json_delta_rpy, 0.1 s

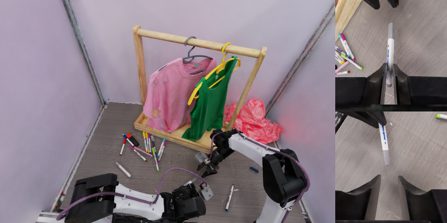R 244 -85 81, -39 67 -63, 85 52 1, 32. L 167 -5 70, 74 -33 -58, -66 -54 -53, 12. Camera -104 59 864, 68 4 -73, 7 -100 1

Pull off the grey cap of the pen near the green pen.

{"right": {"grip": 0.36}, "left": {"grip": 0.00}}
